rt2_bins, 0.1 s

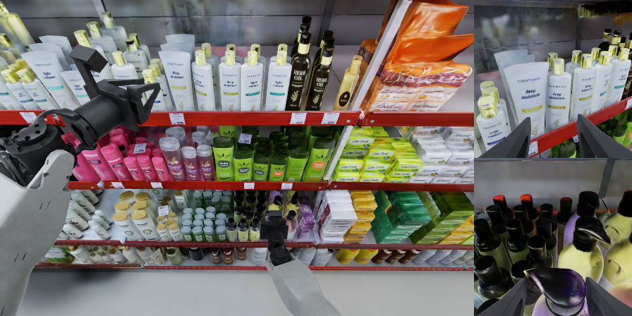R 635 -53 193, 95 4 -31, 4 -100 -2, 51. L 574 252 803, 88 -47 0, -47 -88 0, 41. Base. Camera 157 62 1042, 68 2 -73, 2 -100 -1

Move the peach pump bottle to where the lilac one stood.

0 128 128 128 128 128 128 108 128 128 128 128 128 128 140 128 128 128
